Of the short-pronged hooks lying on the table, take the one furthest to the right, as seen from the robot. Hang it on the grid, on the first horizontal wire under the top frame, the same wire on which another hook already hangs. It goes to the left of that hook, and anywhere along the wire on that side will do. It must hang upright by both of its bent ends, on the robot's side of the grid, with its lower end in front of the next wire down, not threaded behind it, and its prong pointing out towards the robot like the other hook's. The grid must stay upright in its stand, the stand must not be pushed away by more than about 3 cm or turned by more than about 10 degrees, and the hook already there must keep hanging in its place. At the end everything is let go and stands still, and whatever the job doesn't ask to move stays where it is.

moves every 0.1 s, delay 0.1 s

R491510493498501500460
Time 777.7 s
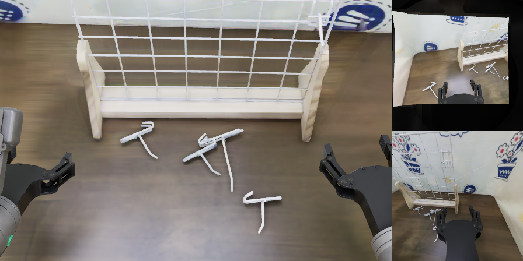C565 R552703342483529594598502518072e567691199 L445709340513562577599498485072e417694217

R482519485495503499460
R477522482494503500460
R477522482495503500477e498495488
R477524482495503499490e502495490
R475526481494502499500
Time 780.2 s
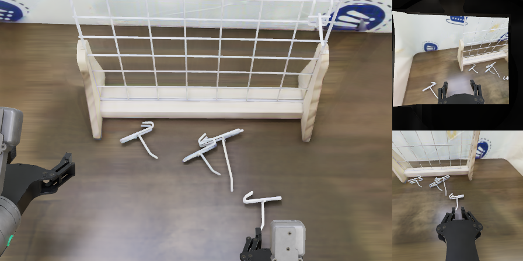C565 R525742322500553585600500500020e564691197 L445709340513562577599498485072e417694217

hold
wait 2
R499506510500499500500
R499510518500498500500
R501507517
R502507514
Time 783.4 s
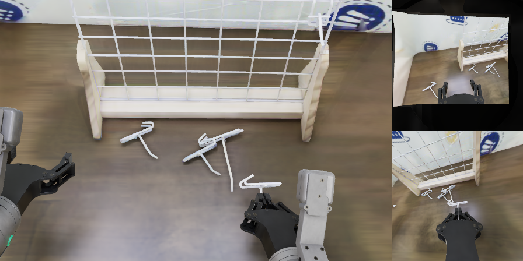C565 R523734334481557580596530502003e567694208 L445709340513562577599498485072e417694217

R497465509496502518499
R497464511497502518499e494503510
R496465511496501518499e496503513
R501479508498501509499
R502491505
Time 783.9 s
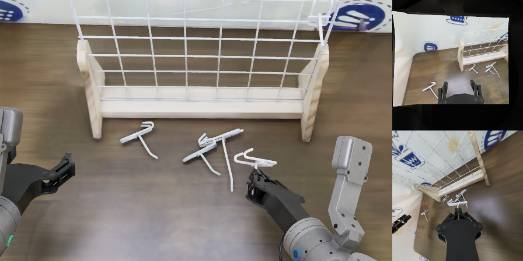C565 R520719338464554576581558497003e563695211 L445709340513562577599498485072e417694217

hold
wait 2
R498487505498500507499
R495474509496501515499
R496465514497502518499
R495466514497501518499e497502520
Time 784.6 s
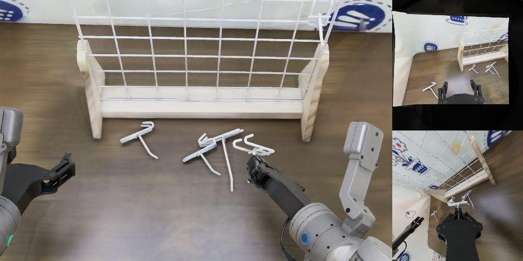C565 R518711340456551574571570493003e559696214 L445709340513562577599498485072e417694217

R496467515496502518499e503502523
R498470516496501516499
R496469517496501517499
R496469517496502518499e499500523
R495469517496502518499e508499522
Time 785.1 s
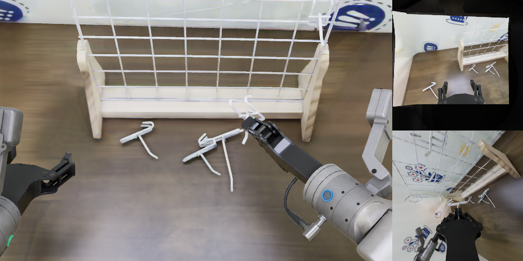C565 R514695348442539571543589485003e554696225 L445709340513562577599498485072e417694217

R496473517496500516499
R495471519496500517499
R497471520496502518499e507497522
R497471520496502518499e514496521
R497476520496500516499
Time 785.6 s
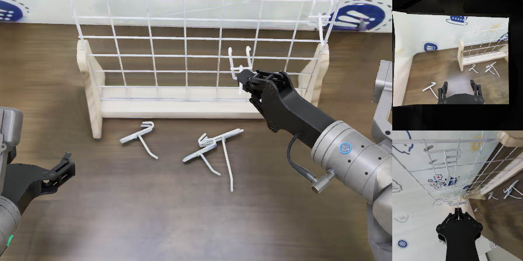C565 R512679357433523570510597477003e556695236 L445709340513562577599498485072e417694217

R497479519497500511499
R500482517498501507499e514494519
R500488510500500503499e517496511
R500498503
hold
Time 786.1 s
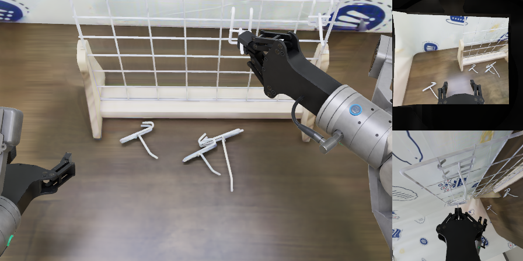C565 R511671364430516570495596473003e560693244 L445709340513562577599498485072e417694217

hold
hold
R499499509
R499498517500501500499
R500497515
R499499511e514495510
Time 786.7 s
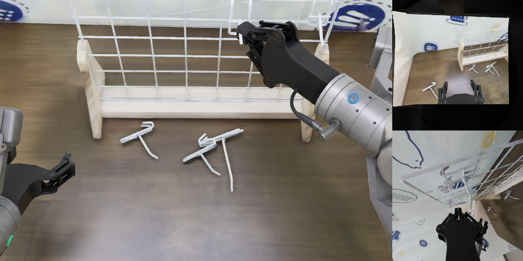C565 R511671368430516570495596473003e561692247 L445709340513562577599498485072e417694217

R499501511e517495509
R501502507
R500503503
R500506502
R499508501
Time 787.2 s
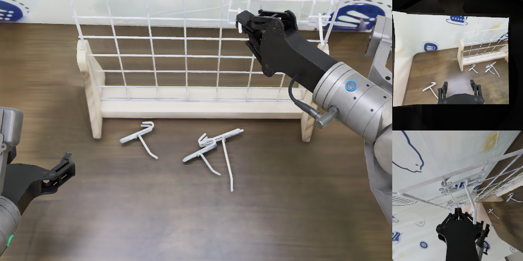C565 R511672372430516570495596474003e565691250 L445709340513562577599498485072e417694217

R500508500
R500508500e508500498
R500508500e509499498
R500507500
R500504500
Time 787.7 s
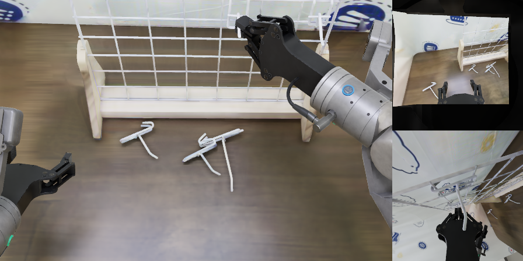C565 R511675372430516570495596474003e567691250 L445709340513562577599498485072e417694217

hold
hold
hold
R500501500500500500529
R500501500500500500529
R500500500500500500521
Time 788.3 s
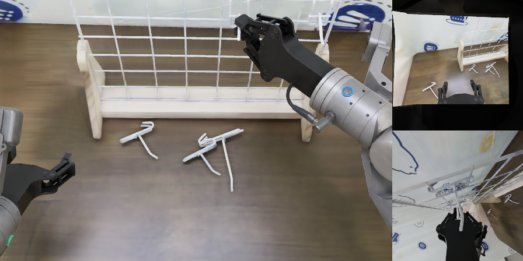C565 R511676372430516570495596474009e567691249 L445709340513562577599498485072e417694217

R500499500500500500505
hold
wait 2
R507498492
R514496485
R519493478
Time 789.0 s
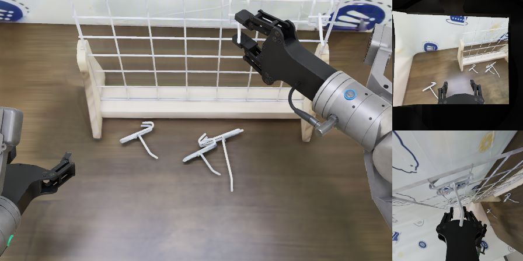C565 R512675370430516570495596473030e568691248 L445709340513562577599498485072e417694217

R518490474
R515492480
R510487481e496504486
R507480478e492505487
R504476481
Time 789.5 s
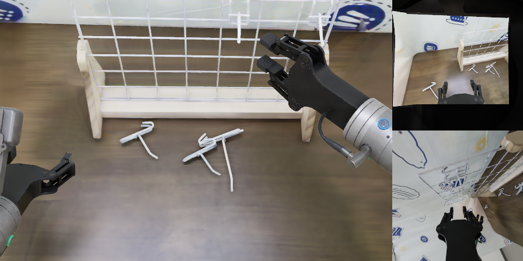C565 R519670358430517570496596473030e570693239 L445709340513562577599498485072e417694217

R503480485
R502488492
R502496498
hold
hold
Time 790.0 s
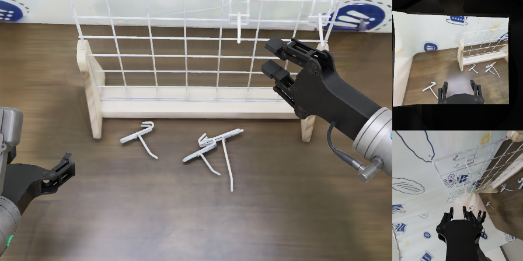C565 R519663353430516570495596474030e570694237 L445709340513562577599498485072e417694217

hold
hold
hold
hold
hold
hold
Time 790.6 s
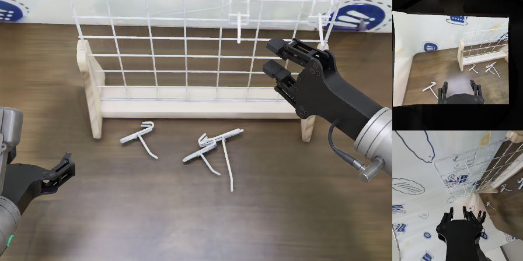C565 R519663353430516570495596474030e570694237 L445709340513562577599498485072e417694217

hold
hold
hold
hold
hold
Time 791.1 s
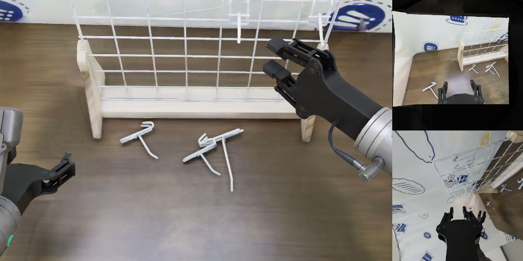C565 R519663353430516570495596474030e570694237 L445709340513562577599498485072e417694217

hold
hold
hold
hold
hold
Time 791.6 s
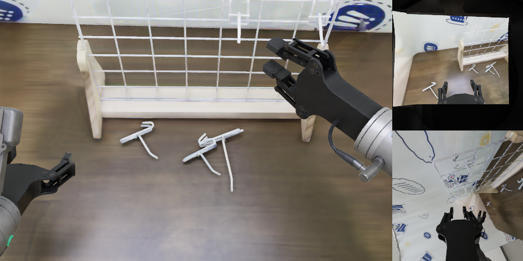C565 R519663353430516570495596474030e570694237 L445709340513562577599498485072e417694217

done
